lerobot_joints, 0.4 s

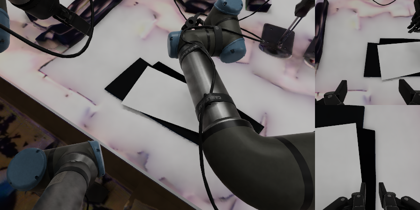R joints -51 -130 -65 -67 101 -48, 667 124 149, 1 26 -97, 100 -4 0, 26. L joints -45 -53 -109 -86 72 42, 369 370 427, 48 1 -88, 0 -100 -2, 88. Camera 102 -45 822, 41 22 -89, 53 -84 3
{"right_j1.pos": -50.8, "right_j2.pos": -130.1, "right_j3.pos": -64.6, "right_j4.pos": -67.0, "right_j5.pos": 100.8, "right_j6.pos": -48.3, "right_grip.pos": 30, "left_j1.pos": -45.1, "left_j2.pos": -52.9, "left_j3.pos": -109.4, "left_j4.pos": -86.2, "left_j5.pos": 72.1, "left_j6.pos": 41.5, "left_grip.pos": 100}

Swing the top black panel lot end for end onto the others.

{"right_j1.pos": -48.0, "right_j2.pos": -138.5, "right_j3.pos": -59.1, "right_j4.pos": -72.5, "right_j5.pos": 91.3, "right_j6.pos": -46.3, "right_grip.pos": 30, "left_j1.pos": -45.1, "left_j2.pos": -52.9, "left_j3.pos": -109.4, "left_j4.pos": -86.2, "left_j5.pos": 72.1, "left_j6.pos": 41.5, "left_grip.pos": 100}
